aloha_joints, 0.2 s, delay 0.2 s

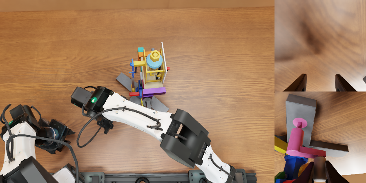R joints 61 128 105 -69 29 -91, 283 92 92, 44 -23 -87, 45 89 -1, 14. L joints 35 77 34 -56 23 -26, 159 278 51, 11 -40 -91, 87 -41 28, 36. Camera 21 36 913, 34 -1 -94, -2 -100 0
[0.606, 1.336, 0.598, -0.979, 0.394, -0.457, 0.37, 1.063, 2.226, 1.839, -1.199, 0.508, -1.580, 0.15]

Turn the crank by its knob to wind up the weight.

[0.606, 1.336, 0.598, -0.979, 0.394, -0.457, 0.37, 1.062, 2.230, 1.843, -1.202, 0.496, -1.575, 0.00]
